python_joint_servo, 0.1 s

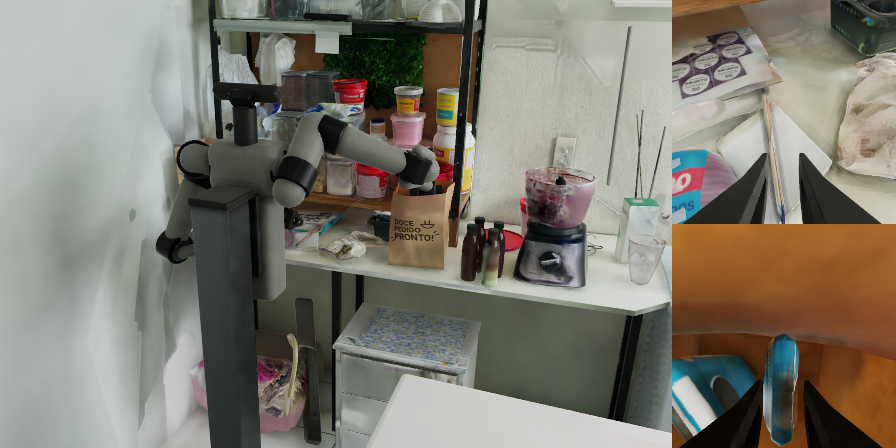R joints -44 59 -38 -92 63 51 -1, 591 -328 173, 52 8 -85, 30 -95 9, 25. L joints 21 26 -11 -139 10 43 -2, 516 99 104, 84 -32 -44, -36 -93 -1, 19. Torso joints 699. Base. Camera -1313 -804 838, 87 36 -34, 39 -92 0
right.servo_j([-0.761, 1.030, -0.670, -1.613, 1.101, 0.890, -0.021])
right.gripper.move(0.025)
left.servo_j([0.375, 0.453, -0.200, -2.419, 0.179, 0.744, -0.033])
left.gripper.move(0.019)
torso.move(0.699)
base.move(0.000, 0.000, 0.000)

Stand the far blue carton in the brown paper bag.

right.servo_j([-0.766, 1.030, -0.668, -1.613, 1.101, 0.890, -0.021])
right.gripper.move(0.026)
left.gripper.move(0.020)
